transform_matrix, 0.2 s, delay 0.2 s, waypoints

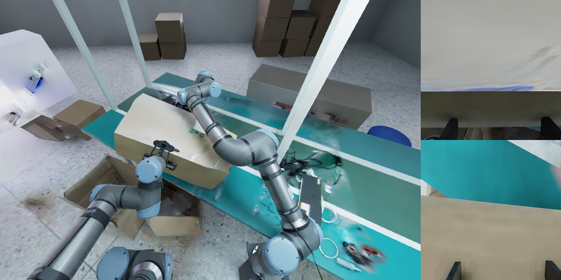R 710 97 266, -36 51 -78, -18 -86 -48, 88. L 407 170 289, 66 10 -75, -23 -91 -33, 88. Camera -92 -45 989, 66 -3 -75, -5 -100 -1
right matrix: 0.917 -0.179 -0.357 0.710 0.033 -0.857 0.514 0.097 -0.398 -0.483 -0.780 0.266; gripper: 0.088
left matrix: 0.717 -0.234 0.657 0.407 -0.392 -0.914 0.103 0.170 0.577 -0.331 -0.747 0.289; gripper: 0.088

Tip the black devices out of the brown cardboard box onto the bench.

right matrix: 0.917 -0.115 -0.381 0.698 0.126 -0.823 0.553 0.099 -0.377 -0.556 -0.741 0.290
left matrix: 0.724 -0.170 0.669 0.396 -0.394 -0.897 0.198 0.150 0.567 -0.407 -0.716 0.309
